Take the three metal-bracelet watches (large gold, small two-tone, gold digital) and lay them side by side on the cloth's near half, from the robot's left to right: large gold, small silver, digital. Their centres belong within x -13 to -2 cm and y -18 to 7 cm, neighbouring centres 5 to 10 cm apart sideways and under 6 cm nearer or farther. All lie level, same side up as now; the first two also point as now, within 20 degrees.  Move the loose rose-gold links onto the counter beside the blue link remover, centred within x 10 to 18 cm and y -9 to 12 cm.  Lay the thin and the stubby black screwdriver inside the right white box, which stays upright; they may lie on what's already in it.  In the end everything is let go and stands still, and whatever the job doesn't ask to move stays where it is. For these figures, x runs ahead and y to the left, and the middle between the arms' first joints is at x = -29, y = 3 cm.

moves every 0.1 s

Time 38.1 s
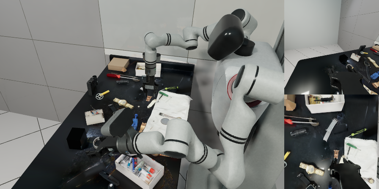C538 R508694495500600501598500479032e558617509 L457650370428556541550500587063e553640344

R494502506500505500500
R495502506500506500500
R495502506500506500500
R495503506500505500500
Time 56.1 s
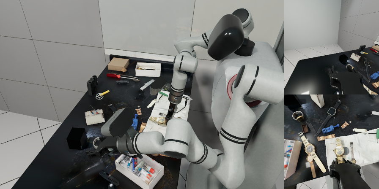C538 R529691438490599505547500588025e549620483 L457650370428556541550500587063e553640344

R512512490e496495497
R514513488e495493497
R509509492
R507507494
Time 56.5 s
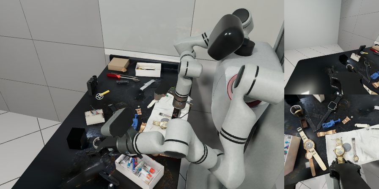C538 R533696434490599505547500588025e548619481 L457650370428556541550500587063e553640344

R505504495
R502506498e494491502
R500508500e492489504
R499507501
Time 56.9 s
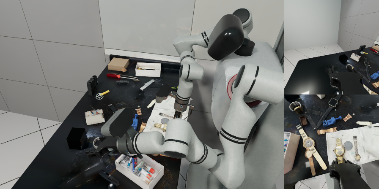C538 R534698433490599505547500588025e547617481 L457650370428556541550500587063e553640344

R499507501
R500507501
R501505501e495492502
R502504501e494490502
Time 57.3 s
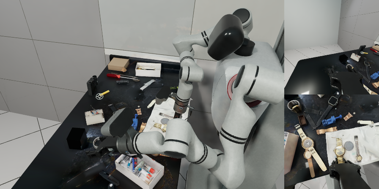C538 R534700433490599505547500588025e546616481 L457650370428556541550500587063e553640344

R500501501500499499514
R499500501500500499514
R500500501500500500512
hold
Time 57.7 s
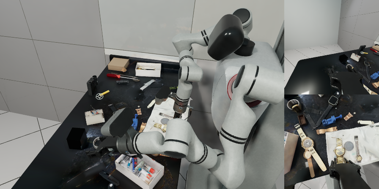C538 R534700433490599505547500588037e545614481 L457650370428556541550500587063e553640344

Re497496501
Re497495500
hold
hold
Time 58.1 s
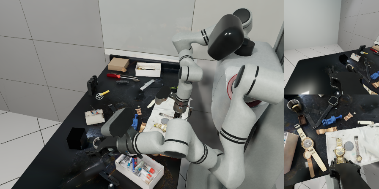C538 R534700433490599505546500589037e545613482 L457650370428556541550500587063e553640344

hold
R500492500
R500484500
R499471511
R499461524500499500500
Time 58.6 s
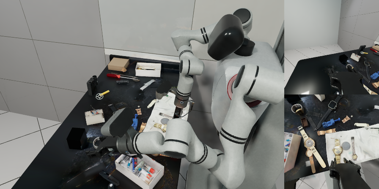C538 R535692436491599504546500589037e544610485 L457650370428556541550500587063e553640344

R497472534501498501505
R497486537501498501505
R499493538501499500500
R499495525
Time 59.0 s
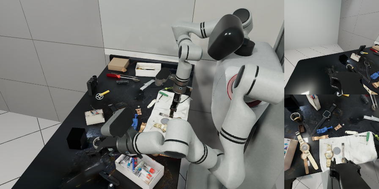C538 R534685449489599505543500590042e545605498 L457650370428556541550500587063e553640344

R499495524500499501500
R500493530
R499493538500499501500
R499495524
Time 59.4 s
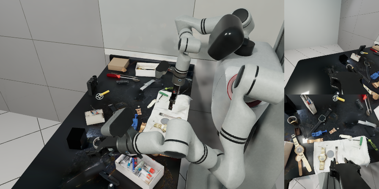C538 R534683461488599505540500592042e549603509 L457650370428556541550500587063e553640344

R500495524500500500507
R500493529500498500507
R499493538501499501505
R500495524
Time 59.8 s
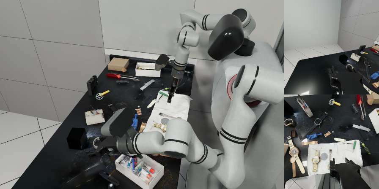C538 R533680473487599505538500593049e556599519 L457650370428556541550500587063e553640344

R500495524500500500500
R500493529500498500500e525494524
R500493538501499501500e531493527
R502496524
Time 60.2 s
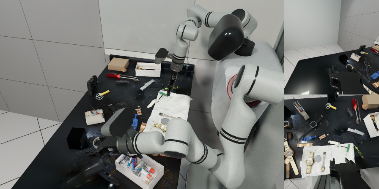C538 R533678484486599506535500594049e565596528 L457650370428556541550500587063e553640344

R501495524500500500507
R500493529499498500507
R500493538500500501500
R500496525
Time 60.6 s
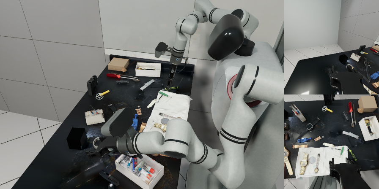C538 R533675495485599505532500595056e575591534 L457650370428556541550500587063e553640344

R501496525500500500500
R500493529500498500500
R500493536501500501500
R500495524
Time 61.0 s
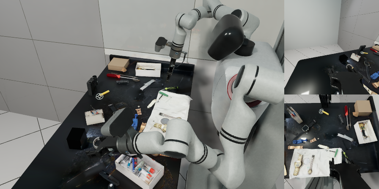C538 R533673505484599505529500596056e583587538 L457650370428556541550500587063e553640344

R501496520500501500507
R500496518500500500507e514498503
R500496518e513499503
R501498514500500500500
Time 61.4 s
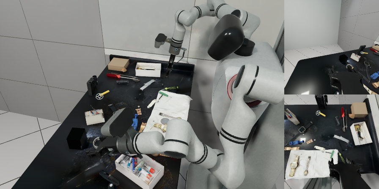C538 R533672513484599505528500596062e588586539 L457650370428556541550500587063e553640344

R500498511
R500498509
R500498508
R500498507
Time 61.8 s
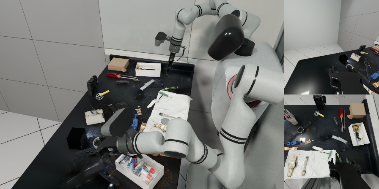C538 R533671517484599505528499596062e591584540 L457650370428556541550500587063e553640344

R499498507499500501500
R499498507
R500499505
hold
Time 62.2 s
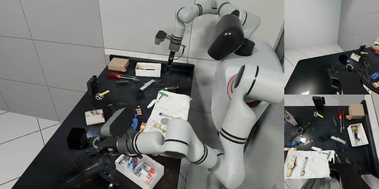C538 R533670519483598505527500596062e593584540 L457650370428556541550500587063e553640344

hold
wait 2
L498511510498501496492
L496522521495501492492
L495525528494502491495
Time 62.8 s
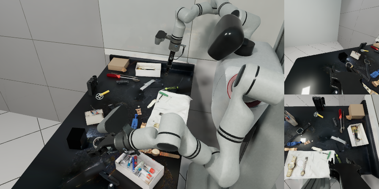C538 R533670519483598504528500596062e593584540 L456656375433563539551500586056e550640346

L497514517496502495500
L497515516496502495492e489495499
L496522520495501492492e485494501
L494524525494502491495
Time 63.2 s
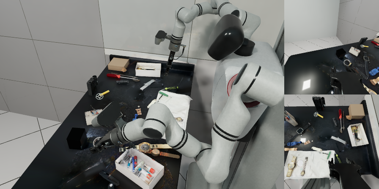C538 R533670519483598504528500596062e593584540 L455664383441572536552500585048e544638348

L495513515496502495500
L496514516496502495491
L496522520494501492491
L496524527494503491495e477489511
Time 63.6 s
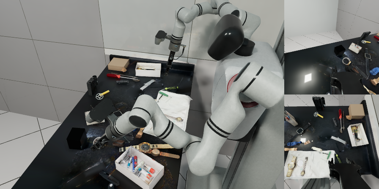C538 R533670519483598504528500596062e593584540 L453671389448579533554501584040e538636352

L497513517496502495500e486492503
L495512514496501496492
L494520520495501493492
L495522526495503492495
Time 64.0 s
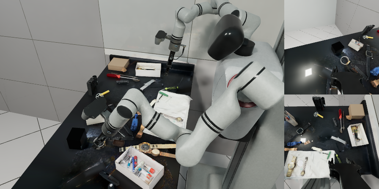C538 R533670519483598504528500596062e593584540 L452681398459587528556500583033e530632357

L495513518496502495500
L496510514497501496491
L496511513497501496491
L497510513497501497495
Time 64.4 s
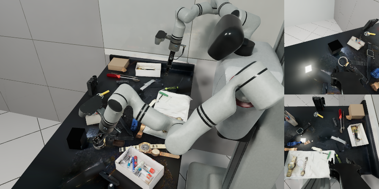C538 R533670519483598504528500596062e593584540 L451686404465591524557500582024e525628362

L497507510498501497500
L498506508498501497500e490490504
L497504507
L497503506499501499500
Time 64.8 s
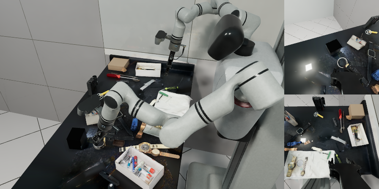C538 R533670519483598504528500596062e593584540 L450689407469592522558500581024e522624365

L498505505
L498504506499500499500
L499504506498500498500
L499502504
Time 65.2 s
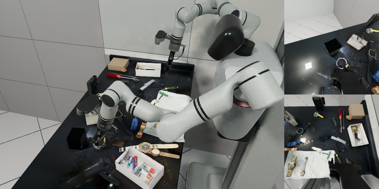C538 R533670519483598504528500596062e593584540 L450691409471593521558500581024e520622368

L498499502
hold
hold
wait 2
L494504500
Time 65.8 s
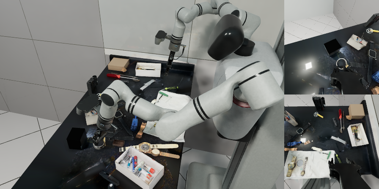C538 R533670519483598504528500596062e593584540 L449691409471594520558500581024e519621368

L489509501500501500500
L487510503
L486508505501501501500
L492511504
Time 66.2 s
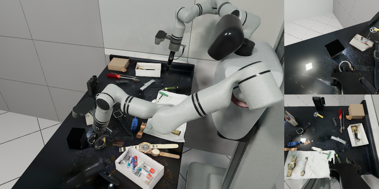C538 R533670519483598504528500596062e593584540 L444696410471593520560501580024e517618371

L497515502
L501512501
L502506503
L500504503501501500484
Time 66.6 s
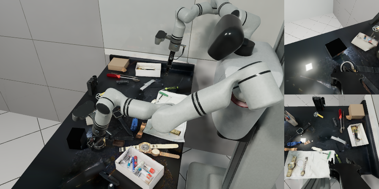C538 R533670519483598504528500596062e593584540 L444700409471593521560501580021e517617372

L501505503501501499484
L501502502501500499482
L500499502500500500491
L500499501500500500495
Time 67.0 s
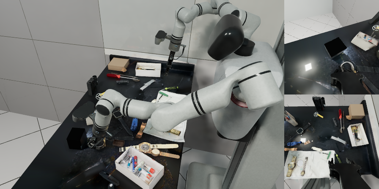C538 R533670519483598504528500596062e593584540 L444700410471593521560500580006e517617372

L500500501500500500495
L501500501500500500495
L501494501
L501489500
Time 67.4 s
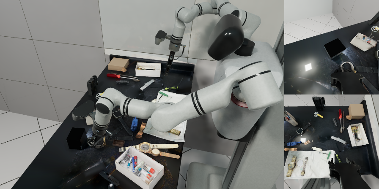C538 R533670519483598504528500596062e593584540 L444699411471593522560500580005e517617372

L500476499
L499465498
L498476498
L500493498
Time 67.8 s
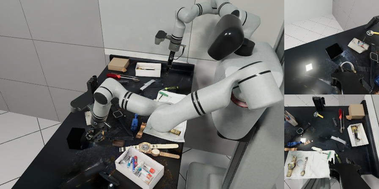C538 R533670519483598504528500596062e593584540 L444689410471593521560501580005e516616370

hold
hold
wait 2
L512500509500502500495
L525500518500505500495
